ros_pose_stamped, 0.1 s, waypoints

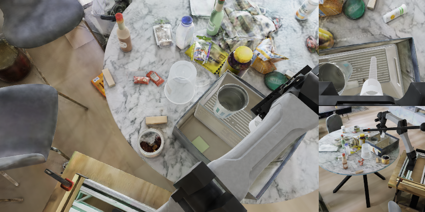R 406 -203 167, 27 -15 -95, -50 -87 0, 44. Camera 143 -5 749, 32 14 -94, 39 -92 0
pose: {position: {x: 0.4060, y: -0.2025, z: 0.1669}, orientation: {x: 0.954, y: -0.254, z: 0.152, w: 0.038}}
gripper: {position: 0.0441}

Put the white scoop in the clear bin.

pose: {position: {x: 0.4043, y: -0.2033, z: 0.1131}, orientation: {x: 0.953, y: -0.249, z: 0.170, w: 0.043}}
gripper: {position: 0.0400}
